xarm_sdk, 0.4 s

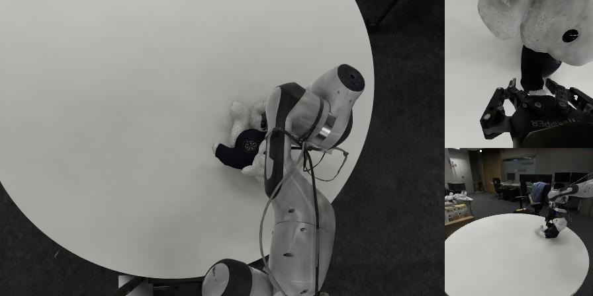R 618 -322 73, -15 35 -93, 24 92 30, 78. Camera 419 -162 1243, 13 0 -99, -4 -100 0
arm.set_servo_cartesian([618.2, -322.0, 73.2, 161.8, -12.7, 169.5])
arm.set_gripper_position(759)

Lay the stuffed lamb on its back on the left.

arm.set_servo_cartesian([617.0, -321.4, 73.8, 161.7, -13.1, 169.5])
arm.set_gripper_position(329)
